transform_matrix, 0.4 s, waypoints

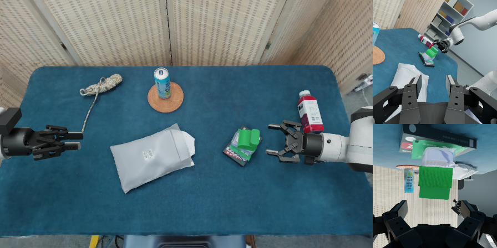R 467 -276 126, 20 96 -20, -98 20 0, 85. L 395 316 263, 14 -96 -26, -78 -27 56, 40. Camera 199 -2 858, 39 1 -92, 3 -100 0
right matrix: -0.038 -0.979 0.200 0.467 -0.195 0.203 0.960 -0.276 -0.980 -0.002 -0.198 0.126; gripper: 0.085
left matrix: 0.604 -0.784 0.142 0.395 -0.123 -0.268 -0.956 0.316 0.788 0.559 -0.258 0.263; gripper: 0.040

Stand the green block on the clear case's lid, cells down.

right matrix: -0.042 -0.980 0.195 0.459 -0.194 0.200 0.960 -0.304 -0.980 0.003 -0.198 0.184
